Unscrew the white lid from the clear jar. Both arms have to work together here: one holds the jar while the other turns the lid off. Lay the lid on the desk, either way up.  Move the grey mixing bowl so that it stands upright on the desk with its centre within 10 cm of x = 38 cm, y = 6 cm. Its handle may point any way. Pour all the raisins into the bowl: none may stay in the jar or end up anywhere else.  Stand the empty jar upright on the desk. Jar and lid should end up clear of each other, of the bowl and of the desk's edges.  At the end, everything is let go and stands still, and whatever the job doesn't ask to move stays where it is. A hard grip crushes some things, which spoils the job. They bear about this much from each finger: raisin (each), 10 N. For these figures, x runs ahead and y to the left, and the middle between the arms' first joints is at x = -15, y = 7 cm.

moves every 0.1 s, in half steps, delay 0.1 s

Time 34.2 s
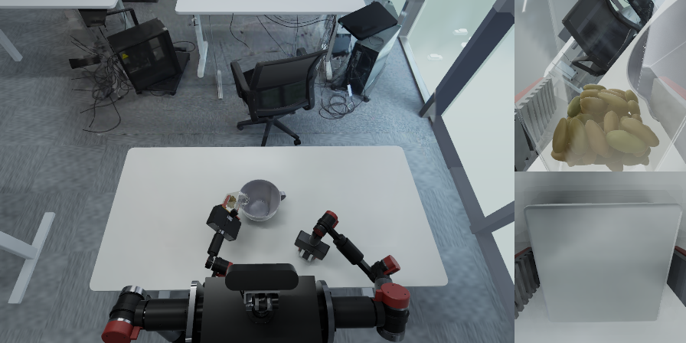C558 R561842346500600500414500551070e617791313 L474793391525518595565570470057e442798252

R499472501
R499480501
R500478500
R500474500
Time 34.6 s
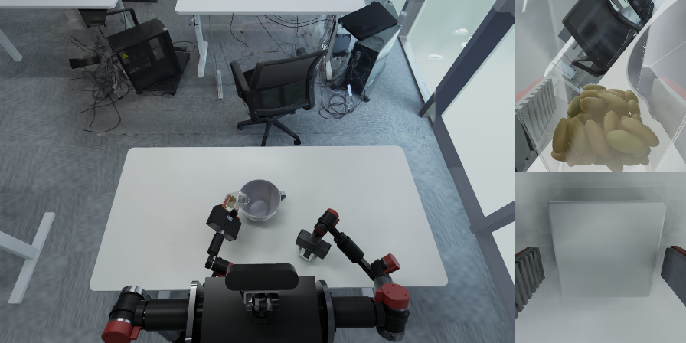C558 R561838346500600500414500551070e617790315 L474793391525518595565570470057e442798252

R499472501
R500472500
R500476500
R500488500
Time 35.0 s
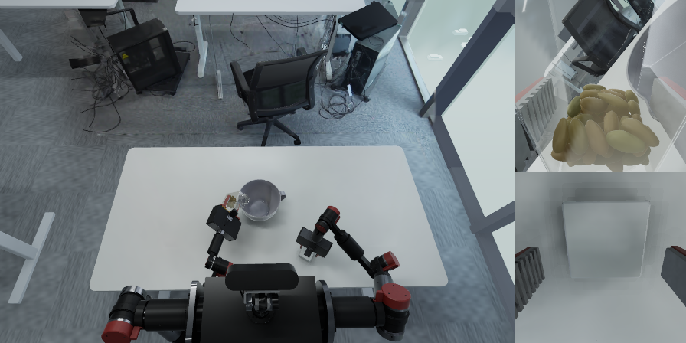C558 R561832346500600500414500551070e616789317 L474793391525518595565570470057e442798252

hold
hold
hold
L507500510501500504490e503500509
L526498533507504510490e506504536
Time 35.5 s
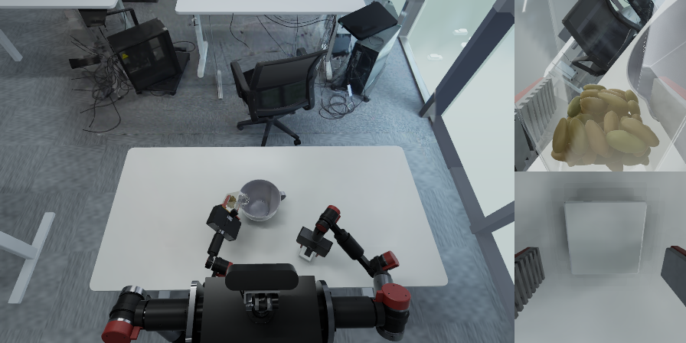C558 R561831346500600500414500551070e616789317 L474793392525518595564571470057e442798254

L549492558514508517490e506504562
L564488572518510522490e509502580
L568486573518510522490e510498584
L560488562514510517490e507494572
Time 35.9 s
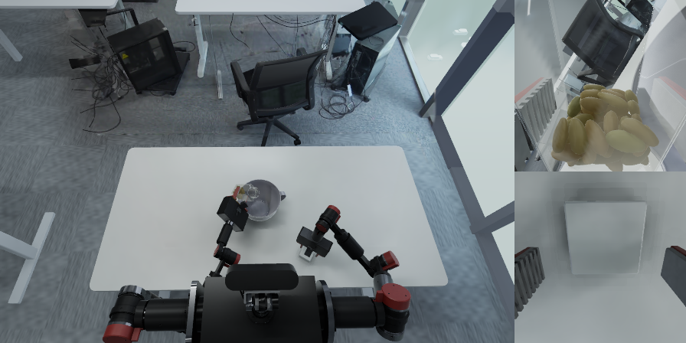C558 R561831346500600500414500551070e616789318 L486792404529512595552581474057e443798265

L537490540508506512490e505494547
L514494515504502504490e502498517
L503498503
hold
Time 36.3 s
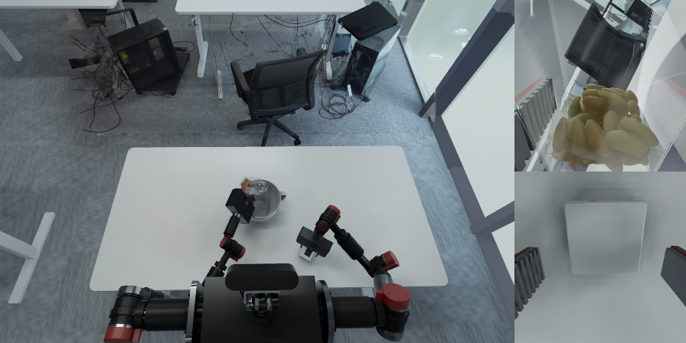C558 R561831346500600500414500551070e616789318 L492791411532509594546586477057e444797275

hold
hold
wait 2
L500500500513504537490
L500500500524508576490
